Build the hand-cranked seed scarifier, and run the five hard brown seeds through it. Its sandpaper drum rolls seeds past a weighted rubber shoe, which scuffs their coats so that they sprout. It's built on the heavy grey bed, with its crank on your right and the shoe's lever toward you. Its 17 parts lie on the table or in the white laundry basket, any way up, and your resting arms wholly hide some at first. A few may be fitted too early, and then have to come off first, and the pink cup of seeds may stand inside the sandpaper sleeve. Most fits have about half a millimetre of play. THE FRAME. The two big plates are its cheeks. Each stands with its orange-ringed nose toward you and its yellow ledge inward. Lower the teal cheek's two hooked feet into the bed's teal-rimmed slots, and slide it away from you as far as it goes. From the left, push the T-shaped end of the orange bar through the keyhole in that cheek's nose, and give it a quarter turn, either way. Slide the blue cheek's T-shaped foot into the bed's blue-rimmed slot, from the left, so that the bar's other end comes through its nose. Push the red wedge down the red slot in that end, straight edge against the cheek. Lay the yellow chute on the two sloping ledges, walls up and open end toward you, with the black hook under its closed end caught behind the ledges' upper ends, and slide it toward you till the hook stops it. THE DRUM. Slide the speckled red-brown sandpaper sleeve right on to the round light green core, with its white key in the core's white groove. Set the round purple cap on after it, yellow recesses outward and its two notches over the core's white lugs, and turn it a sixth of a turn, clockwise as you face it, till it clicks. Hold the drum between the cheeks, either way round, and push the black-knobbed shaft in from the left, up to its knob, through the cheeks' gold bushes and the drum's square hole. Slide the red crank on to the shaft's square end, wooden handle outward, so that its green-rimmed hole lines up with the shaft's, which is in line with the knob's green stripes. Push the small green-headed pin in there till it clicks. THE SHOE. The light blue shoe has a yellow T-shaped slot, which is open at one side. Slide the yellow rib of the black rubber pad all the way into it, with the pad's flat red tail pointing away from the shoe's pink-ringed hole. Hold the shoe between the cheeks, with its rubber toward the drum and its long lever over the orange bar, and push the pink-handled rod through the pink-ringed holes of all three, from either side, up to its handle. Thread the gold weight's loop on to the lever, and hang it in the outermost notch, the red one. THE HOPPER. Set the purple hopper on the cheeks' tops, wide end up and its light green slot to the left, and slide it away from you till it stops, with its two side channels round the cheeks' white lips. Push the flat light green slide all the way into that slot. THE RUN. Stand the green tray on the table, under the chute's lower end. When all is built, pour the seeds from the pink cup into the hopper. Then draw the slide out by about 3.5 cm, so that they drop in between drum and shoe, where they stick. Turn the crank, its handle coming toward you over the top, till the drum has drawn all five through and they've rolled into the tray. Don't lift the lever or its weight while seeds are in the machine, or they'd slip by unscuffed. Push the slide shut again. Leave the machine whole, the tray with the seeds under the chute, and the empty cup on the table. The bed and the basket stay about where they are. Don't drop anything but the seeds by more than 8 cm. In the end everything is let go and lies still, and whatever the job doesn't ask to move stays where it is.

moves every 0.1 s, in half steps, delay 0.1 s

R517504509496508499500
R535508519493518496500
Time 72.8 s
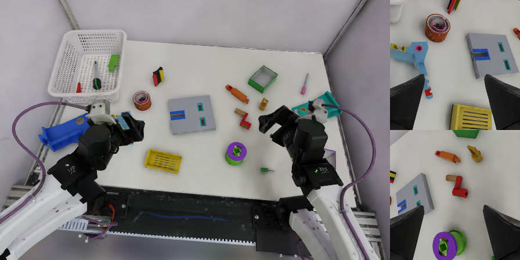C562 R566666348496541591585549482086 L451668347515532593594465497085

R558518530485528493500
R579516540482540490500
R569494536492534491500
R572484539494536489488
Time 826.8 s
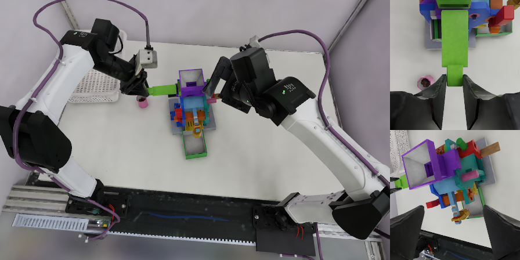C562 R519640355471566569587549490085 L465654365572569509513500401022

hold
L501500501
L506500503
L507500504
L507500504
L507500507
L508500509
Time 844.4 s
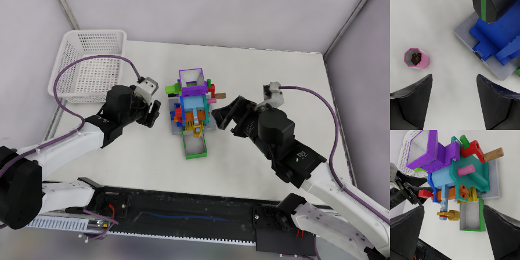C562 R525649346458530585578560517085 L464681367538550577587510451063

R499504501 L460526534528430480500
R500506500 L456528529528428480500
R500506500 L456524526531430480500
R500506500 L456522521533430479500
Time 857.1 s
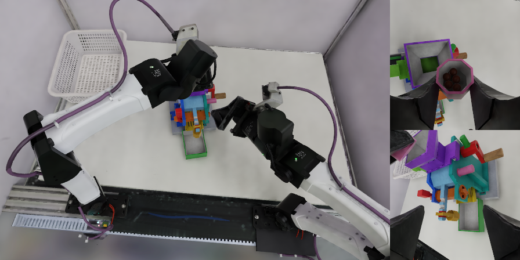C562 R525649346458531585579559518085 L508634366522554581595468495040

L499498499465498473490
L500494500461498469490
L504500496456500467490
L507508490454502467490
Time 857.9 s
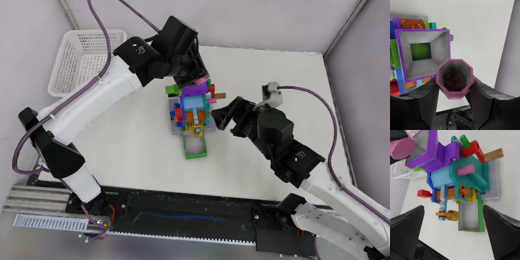C562 R525649346458531585579559518085 L507633367540570559580442514040

L510502487452506463490
L510502487452506463490
L510498490452506463490
L510502490454506464490
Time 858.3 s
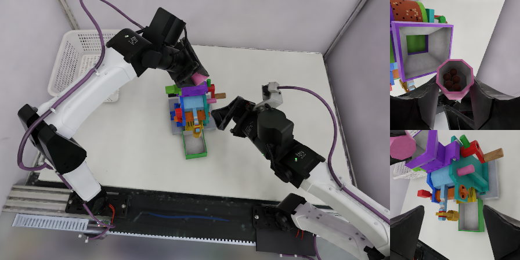C562 R525649346458531585579559518085 L507633368553572545569433526040

L510508490452506466490
L509506489452506466490
L506508489451506464490
L506508492451508464490
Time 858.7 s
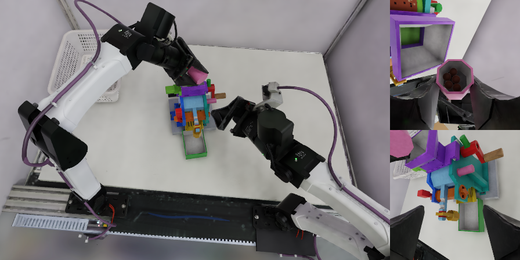C562 R525649346458531585579559518085 L507633368564570531558429540040

L506504494451508464490
L509496497452508463490
L506492497452508463490
L504492496454508461490
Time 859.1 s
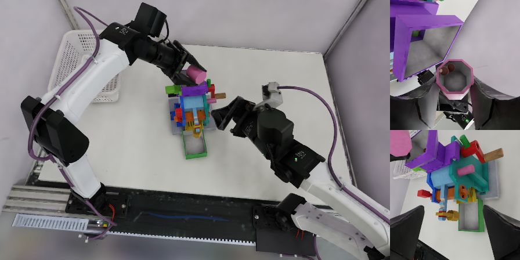C562 R525649346458531585579559518085 L506633369575564518547430554040

L503492497455506463490
L501492496458506466490
L503490497462506470490
L503492497469508474490
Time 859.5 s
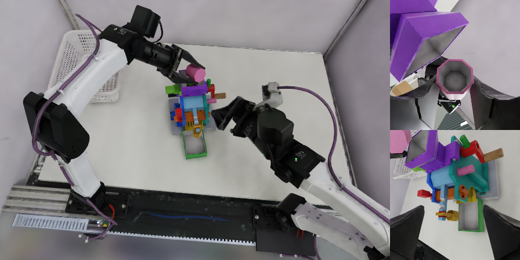C562 R525649346458531585579559518085 L506632369583555508537434566040

L501494499473506479490
L501498499479506484490
L501500499483506489490
L500502500487506490490
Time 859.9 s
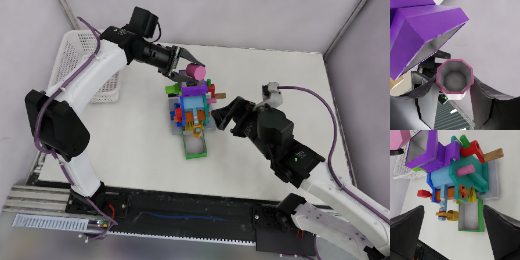C562 R525649346458531585579559518085 L506631369587549503533437570040

L499504499490504493490
L497504500490504493490
L497506500490504496490
L497504500492504497490
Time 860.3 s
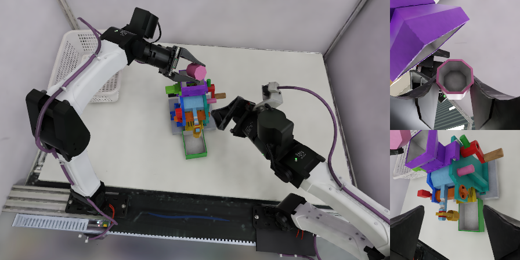C562 R525649346458531585579559518085 L506631369588548502532437571040

L499504499493502499490
L499500496
L500494494
L499494496
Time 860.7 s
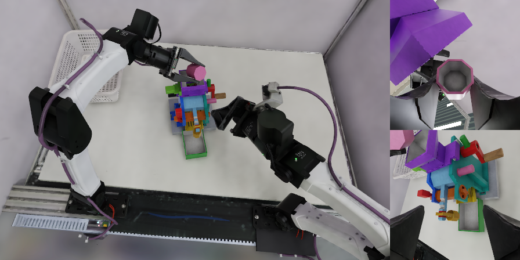C562 R525649346458531585579559518085 L506632370588547499533439572040

L499496496
L499494499
L499494499
L500494500
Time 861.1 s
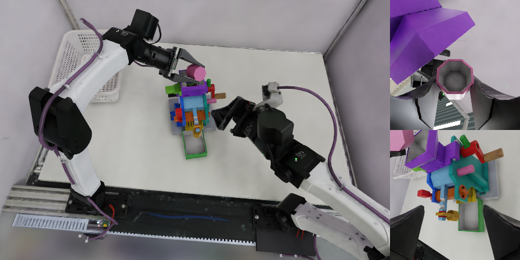C562 R525649346458531585579559518085 L506632369588547499533440573040

L500494500
L500494500
L503496497510500504490
L506498494517502511490
L509498492530500521490
L509496492542500529490
